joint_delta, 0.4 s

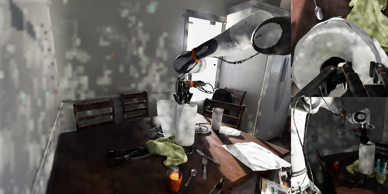R joints -24 13 -5 -101 2 114 6, 548 -291 329, -2 1 -100, 56 83 0, 29. Camera 200 573 604, 59 -77 -23, -79 -61 1

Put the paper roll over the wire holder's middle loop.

R502505502449501567496471
